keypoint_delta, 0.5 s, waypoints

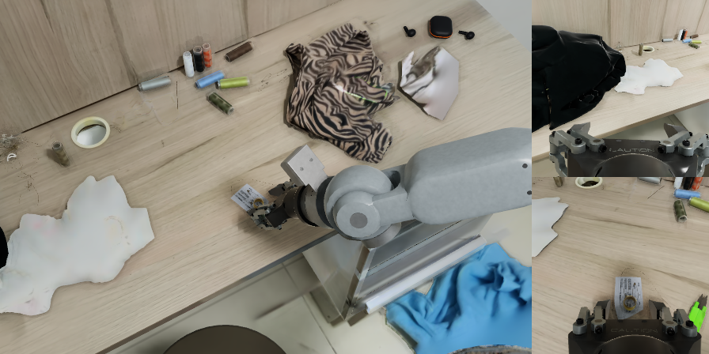R -8 954 501, -44 79 42, 69 0 72, 54. L -398 773 23, -6 59 81, 100 -2 9, 101. Camera 977, 0 87 50, 100 0 0

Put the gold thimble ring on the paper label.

R516444485496499498502499505
